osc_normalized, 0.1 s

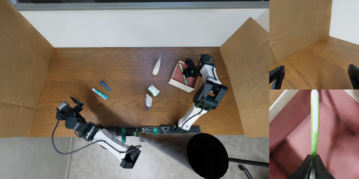R 446 -373 73, 33 22 -92, 30 -95 -12, 7. L 167 447 237, 71 70 -9, 70 -71 0, 92. Camera 21 39 903, 33 -1 -95, -1 -100 0

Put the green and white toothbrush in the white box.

[-0.002, 0.002, -0.034, 0.001, 0.005, 0.001, 1.00, 0.000, 0.000, 0.000, 0.000, 0.000, 0.000, -1.00]
